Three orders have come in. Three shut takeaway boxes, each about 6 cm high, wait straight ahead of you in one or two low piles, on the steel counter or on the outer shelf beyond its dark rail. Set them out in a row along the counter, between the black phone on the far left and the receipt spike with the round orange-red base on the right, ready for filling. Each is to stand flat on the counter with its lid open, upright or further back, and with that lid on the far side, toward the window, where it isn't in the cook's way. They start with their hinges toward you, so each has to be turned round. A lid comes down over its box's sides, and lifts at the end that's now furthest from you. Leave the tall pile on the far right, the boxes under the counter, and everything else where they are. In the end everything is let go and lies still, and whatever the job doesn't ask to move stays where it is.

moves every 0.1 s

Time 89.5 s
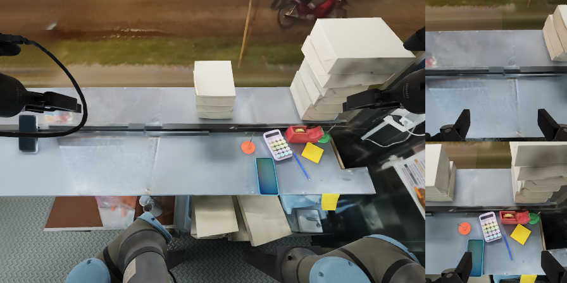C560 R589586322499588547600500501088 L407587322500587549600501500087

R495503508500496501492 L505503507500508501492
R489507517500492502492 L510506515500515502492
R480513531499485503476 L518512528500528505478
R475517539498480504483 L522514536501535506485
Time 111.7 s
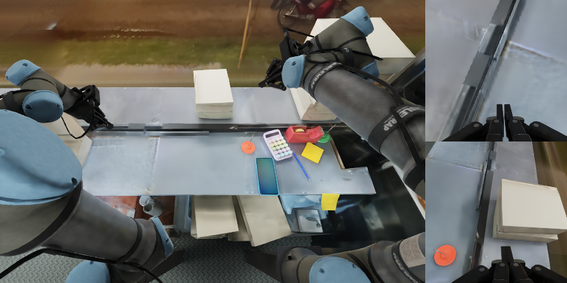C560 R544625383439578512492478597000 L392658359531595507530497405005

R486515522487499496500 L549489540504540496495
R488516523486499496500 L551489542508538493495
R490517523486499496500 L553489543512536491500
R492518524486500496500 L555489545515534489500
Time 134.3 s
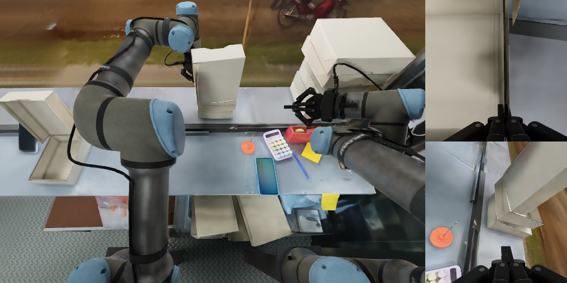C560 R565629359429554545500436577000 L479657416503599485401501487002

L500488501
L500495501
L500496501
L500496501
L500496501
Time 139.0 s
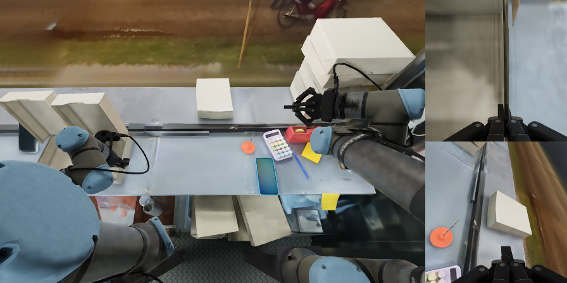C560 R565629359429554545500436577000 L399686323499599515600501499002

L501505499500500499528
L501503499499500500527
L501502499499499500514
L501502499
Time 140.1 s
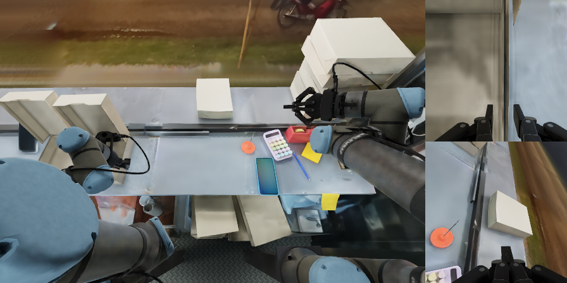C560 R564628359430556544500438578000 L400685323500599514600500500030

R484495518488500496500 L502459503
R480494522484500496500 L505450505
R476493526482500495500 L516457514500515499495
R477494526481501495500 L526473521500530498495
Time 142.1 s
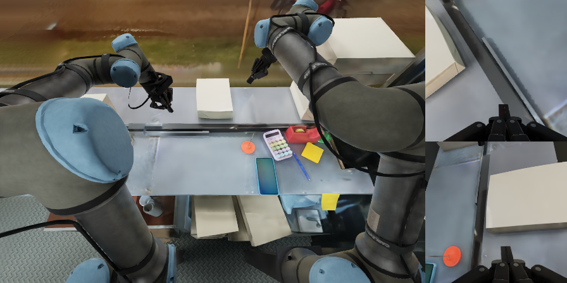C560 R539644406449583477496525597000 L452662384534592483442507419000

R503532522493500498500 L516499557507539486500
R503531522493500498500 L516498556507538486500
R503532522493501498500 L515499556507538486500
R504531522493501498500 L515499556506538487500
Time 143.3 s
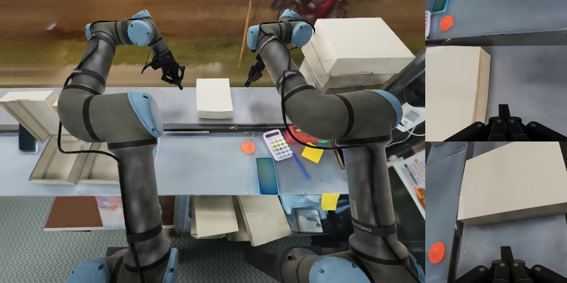C560 R540661419451580466497537593000 L461661416539585465408536484000

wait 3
R499512500 L501510500
R498523499 L502522499
R493540499 L508540498
R488549498 L513551498
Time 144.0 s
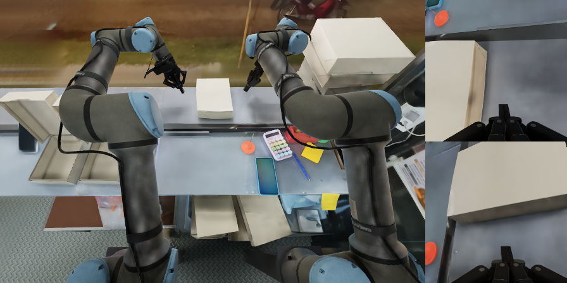C560 R539671419451581466498537593000 L462670416539586466408536484000

R471537498 L528539499
R459519498 L539523500
R457504498 L542507500
R464503498 L535505501
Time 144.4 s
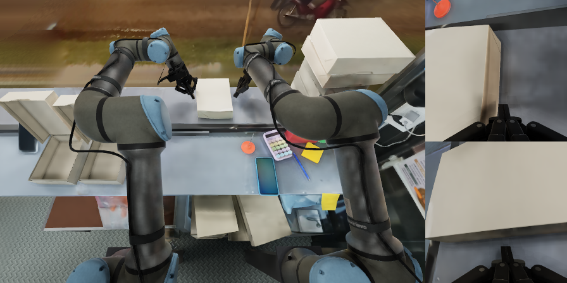C560 R527679418451581466498538593000 L475678416539585466408536484000

R478500498 L521503501
R486499499 L512503501
R500500500 L500500500
R500500500 L500500500
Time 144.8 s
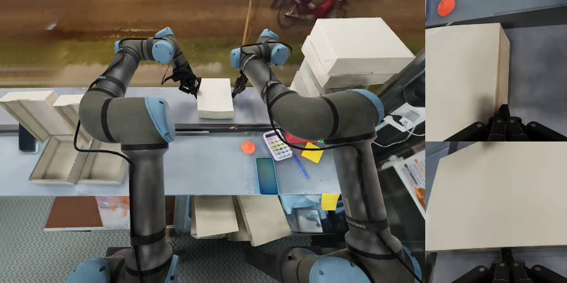C560 R524679418452581466498538593000 L478678416539586466408535484000

R502500500 L500500499
R502500500
hold
R496498500 L500503500
R492497500 L501505500500499501500
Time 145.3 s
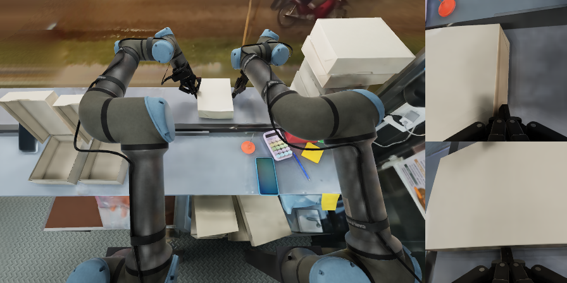C560 R524679418451581466498538593000 L478678416539586466408536484000

R493497500 L501505500
R495498499 L501504499
R496499499 L502500500
R496499499
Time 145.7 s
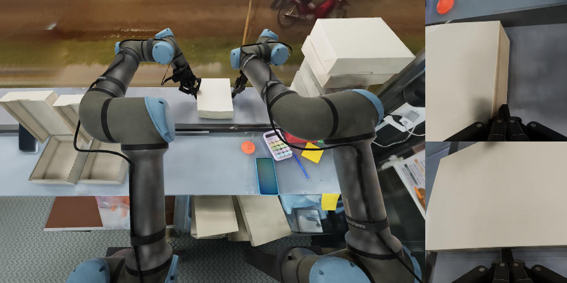C560 R524679418451581466498538593000 L478679417538586466408535483000

R496498500
R496498500 L502501499
R496498500 L502501499
R496498499 L502501499
R496498499 L502501499
R496498499 L502501499
R496497500 L502501499
R496497500 L502500499
R496497500 L502500500
R496498500 L502500499
R496498500 L502500499
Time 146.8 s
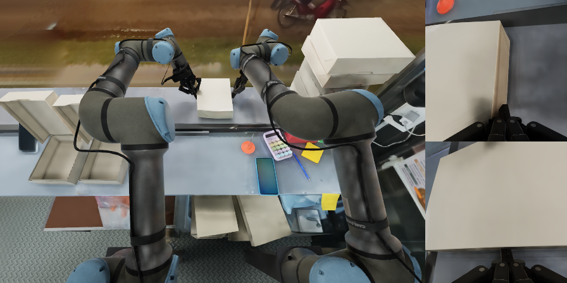C560 R524679418452581466498538593000 L478679417538586466408535483000

R496498500 L502501499
R496498500 L502500500
R496498500 L502500500
R496498500 L502500500
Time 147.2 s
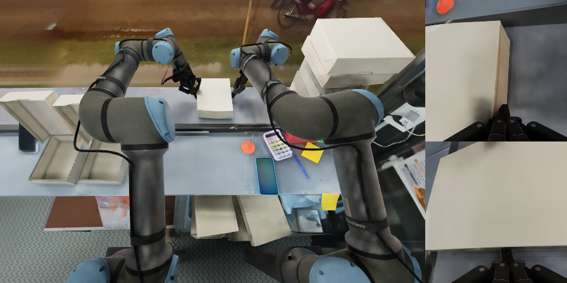C560 R524679418452581466498538593000 L478679417538586466408535483000

R496498500 L502501499
R496498500 L502501499
R496498500 L502501499
R496498500 L502500500
R496498500 L502500500
R496498500 L502500500
R496498500 L502501499
R496498500 L502501499
R494488502508500500500 L504491501507500500500
R494478503516500500500 L504481503515500500500
R494469503521499501500 L504471503521500500500
R494467502521499501500 L504470502522500500500
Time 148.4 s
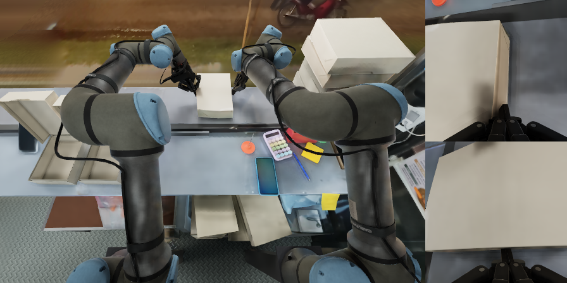C560 R523674419452585479498523597000 L478674417538590480408536489000

R494468500521499501500 L505471500522500500500
R494468498522500501500 L505471498521500500500
R493469496522499502500 L505472496521501500500
R493470495522499502500 L504472495521501500500
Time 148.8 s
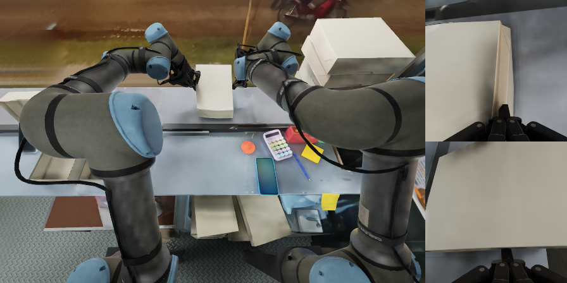C560 R524663419451587506498492600000 L478662417537592508407537500000

R493470493522499502500 L504473493522501500500
R494471492522499501500 L505474492521500500500
R494472490522499501500 L505476490521500500500
R494474489522499501500 L505477489521500500500
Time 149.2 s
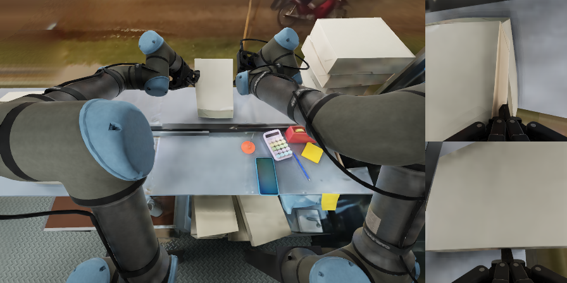C560 R524654416451582529498465594000 L478654415536587533407535510000

R494475487522499501500 L505478487522501500500
R494476486521498501500 L505479486522501501500
R494478484521498501500 L505480484521501501500
R494479484522498502500 L505482483521501500500
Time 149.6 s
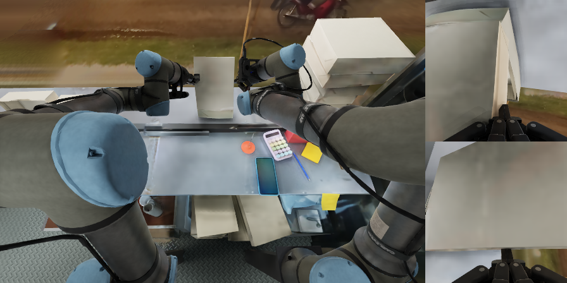C560 R524646411450571550498441581000 L478646410535575556406529519000

R494480482522499502500 L505483482521501500500
R494481481522499501500 L505484481522501500500
R494484482519499501500 L504487482519501500500
R494487483517499501500 L505490483516501500500
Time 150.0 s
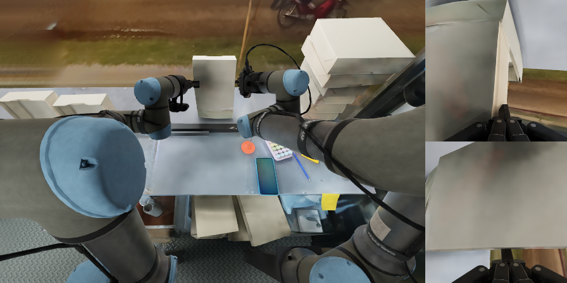C560 R524641405450555567498422563000 L478641404535558574406523526000

R494489485514498501500 L505492485514501500500
R494491485514498500500 L504495486513501500500
R495492487513498501500 L505497486512501500500
R495494487512499501500 L505497487511501500500
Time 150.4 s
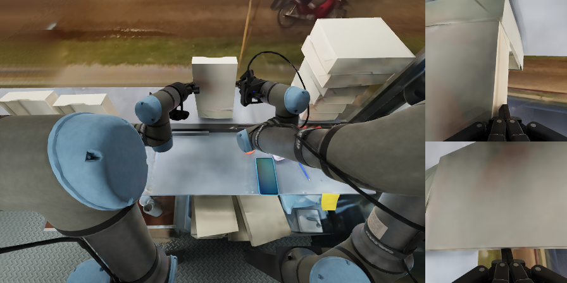C560 R524638401449542575499412548000 L478638399534545583406518529000

R495495489509499501500 L505498489509501500500
R494496489509499500500 L504499490508501500500
R494497490508498500500 L504500490507501500500
R494497490508498500500 L504500490507501500500
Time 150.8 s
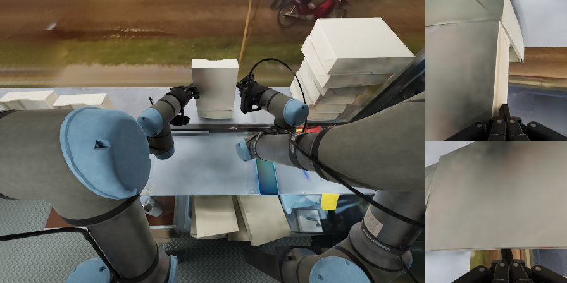C560 R524637398449533579499408538000 L478637396534535587406514531000

R494497491507498500500 L504500491507501500500
R495497491506499501500 L504500492506501500500
R495498492505499501500 L504501493505501501500
R495498494504499500500 L504501494504502501500
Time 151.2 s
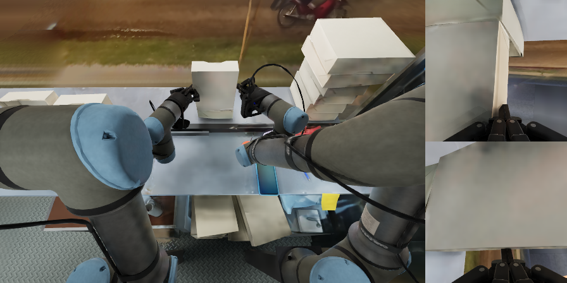C560 R524636395449527582499405531000 L478636393534529590406511532000

R495498495504499500500 L504501494504501500500
R495498494504499500500 L504501494503501499500
R494499494504498501500 L503502494503501500500
R494499494504498500500 L503502495503501500500
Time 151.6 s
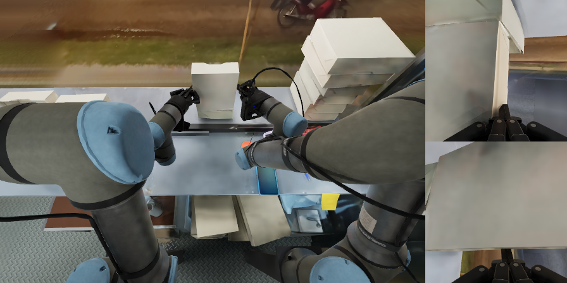C560 R524636394449523583499404526000 L478636392534524591406509533000

R494499495503498500500 L503502495503501500500
R495499495503499500500 L504501496
R495499496 L504502495502501500500
R495499495503499500500 L504502496
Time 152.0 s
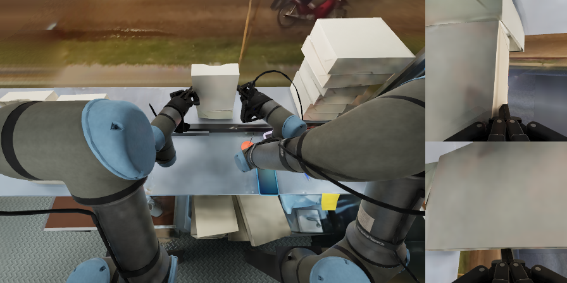C560 R524636393449520584499403523000 L478636391534521592406508533000

R495498495503499500500 L504502495503501500500
R495498495503499500500 L504501496
R495499496503499500500 L503501495503501500500
R495499496503498500500 L503501496
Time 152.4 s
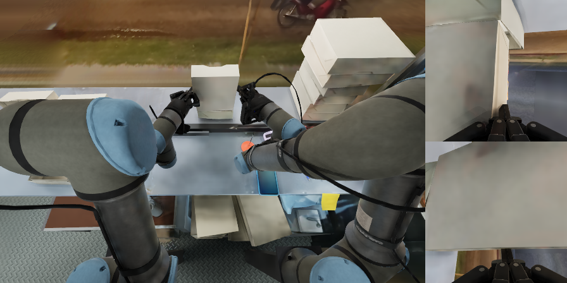C560 R524636392449518584499402520000 L478636390534519592406507533000

R495499496503498500500 L503502496503501500500
R495499495 L503502496
R495499495502499501500 L503502495502501500500
R495499496 L503501497
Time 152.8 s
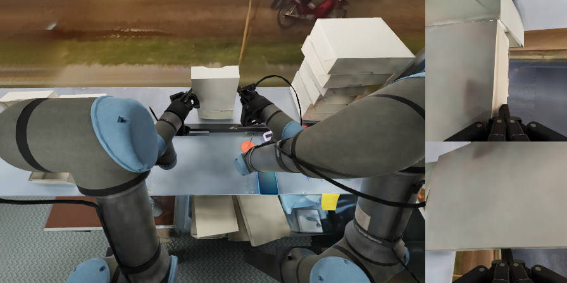C560 R524636391449515584499402517000 L478636389534516593406506533000

R495499497 L503501498
R495499498 L503502499
R495499498 L503502499
R495499499 L503502499
R495499498 L503501499
R495499498 L503501499
R495499498 L503501499
R495498499 L503501499
R495498499 L503501499
R495499499 L503501499
R495498498 L503501499
R495498498 L503501499
R495504499 L503506500
R495509500 L503512501
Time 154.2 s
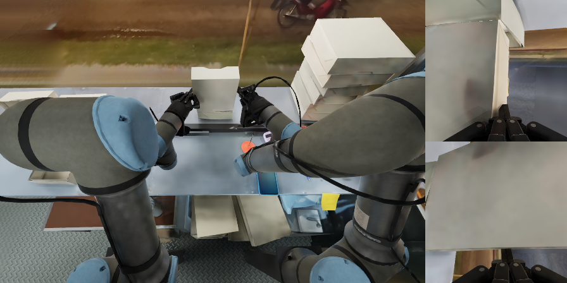C560 R524637391449515585500401517000 L478637389534515593406506533000

R499508500 L499511500
R503503500 L495507499
R511502500 L488504498
R518501501 L480502499
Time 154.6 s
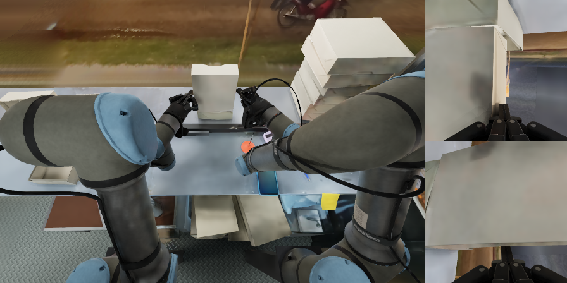C560 R526639391448514584500401517000 L476639389535516592406506534000

R520500500 L481505506494499501514
R519499500 L485508512488498503500
R523496494496498500500 L485514523477496505509
R526493488491497501500 L480518529471495506500
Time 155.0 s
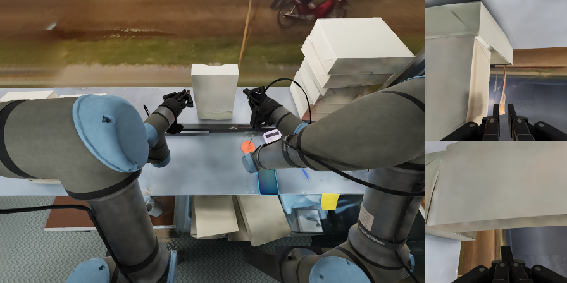C560 R533639391448516584499402518000 L471643393532530590405508531014

R529490480486496502500 L477520533467494506504
R528489478484495503500 L477521533467495506506
R529489476483495504500 L478520532466495506513
R528489476483495504500 L479519532466495507506
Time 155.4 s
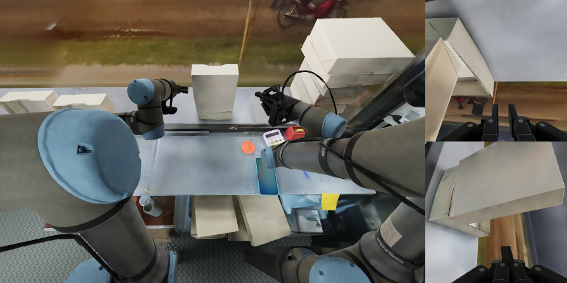C560 R545636382441532574501408540000 L462652407521572566402512519020

R528489476483495503500 L487518529467494507513
R528488476483495503500 L493519527467494507507
R528488476483495503500 L511520524466494506516
R528488477483495503500 L522520523466494506510
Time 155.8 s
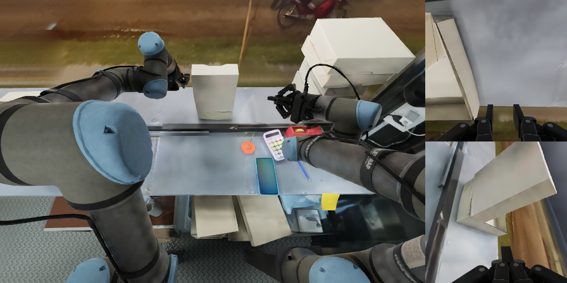C560 R555633373435545562501420560000 L461658417510595530401508507034

R528487477483495503500 L541519520466494506520
R528487477483495503500 L549518517466494506511
R523489481487496503500 L546514512472496505515
R518491485490497502500 L535512509478497504506
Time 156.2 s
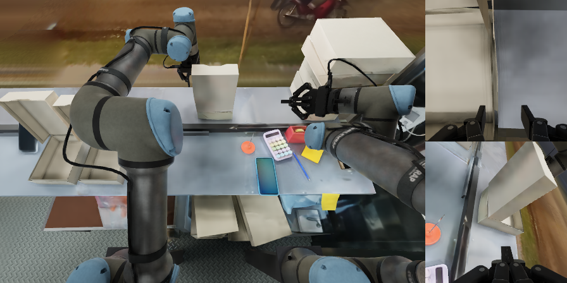C560 R565629365430554548500434575000 L477663423502600492400502498053

R508495492495498501500 L517508504489498502500
R503496497 L507505502496499501500
L499503499
hold
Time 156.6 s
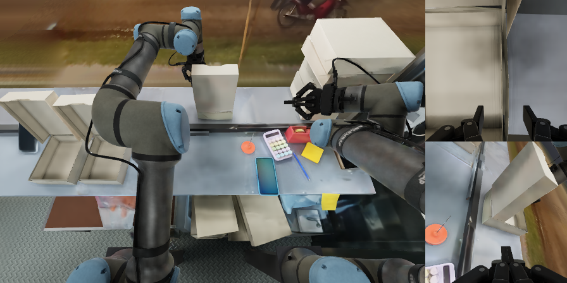C560 R566628364430555545500436577000 L480665424501599485400501497055

hold
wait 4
L499504505
L498509510
L498520515499500500492
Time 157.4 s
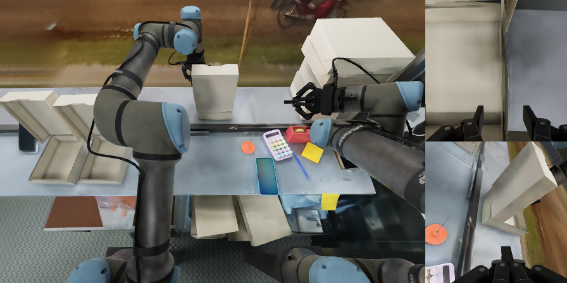C560 R566628364430555545500436577000 L480666426501599486400501497055

L498529515499499500492
L499532510499499500478
L499531504500499500485
L500525500500500500479
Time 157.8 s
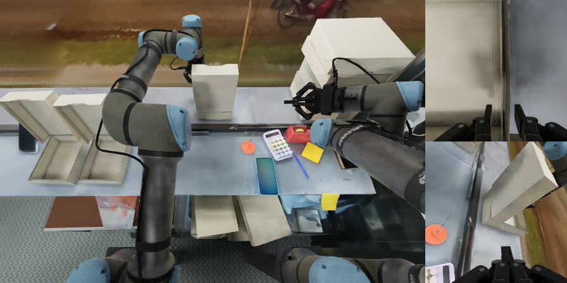C560 R566628364430555545500436577000 L480676429501599486400501496033

L499521499499500500492
L500511500499500500468
L500507500499500500475
L500504500500500500476
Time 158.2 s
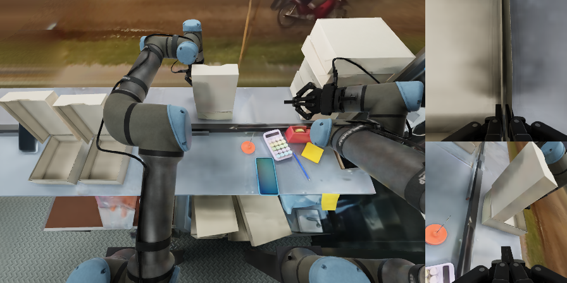C560 R566628364430555545500436577000 L480679430501599485400501496005

L500504499500500500492
L500504499
L500503499
L500503499
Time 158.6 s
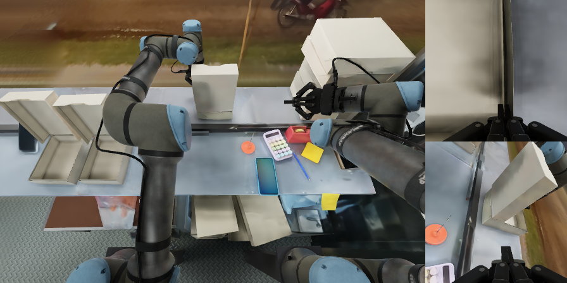C560 R566628364430555545500436577000 L480679430501599486400501496002

L500503499
L500503499
L500503499
L500503499
L500496499
L500488499
L500479500
L500474500
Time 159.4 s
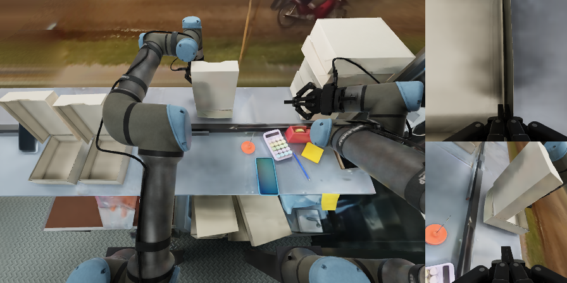C560 R566628364430555545500436577000 L480675429501599485400501496002

L500481501
L500491500
hold
hold
